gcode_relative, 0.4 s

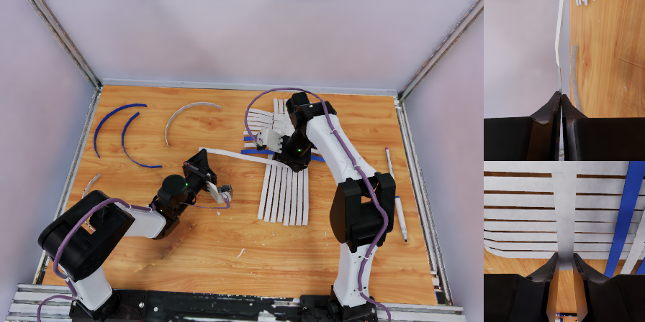R 388 -201 72, -8 22 -97, 98 -14 -11, 14. L 415 74 93, 85 -50 -19, -22 1 -98, 1. Camera 49 -48 855, 41 1 -91, 2 -100 0

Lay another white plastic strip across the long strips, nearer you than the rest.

T1 G91 G1 X2.0 Y-17.2 Z0.6 A-5.5 B-0.2 C1.5 S0.0
T2 G91 G1 X-1.7 Y-10.9 Z1.5 A5.2 B-1.4 C0.9 S0.0
